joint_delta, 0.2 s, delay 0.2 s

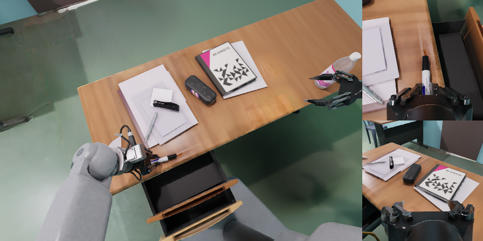R joints -131 52 110 122 50 -34 -53, 299 -448 460, 76 31 -58, 38 -93 0, 88. L joints 138 62 -78 -76 -53 -5 56, 488 56 273, -20 -43 -88, -90 43 0, 16. Camera 358 78 1024, 24 -24 -94, -68 -73 1

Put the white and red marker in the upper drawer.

L475470504439496533480484
